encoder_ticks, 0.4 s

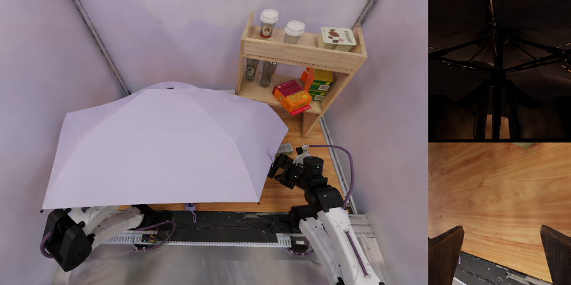R joints 8 28 26 -37 -20 39, 178 -205 124, 67 43 -61, -10 -76 -65, 90. L joints -34 56 33 45 -28 -9, 329 178 346, 94 -6 32, -17 -93 33, 19. Camera -114 13 855, 51 2 -86, 2 -100 -1
2139,2367,2340,1625,1820,2489,90,1663,2690,2426,2565,1725,1948,19

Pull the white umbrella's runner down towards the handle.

2139,2367,2340,1625,1820,2489,90,1672,2689,2418,2572,1739,1938,14
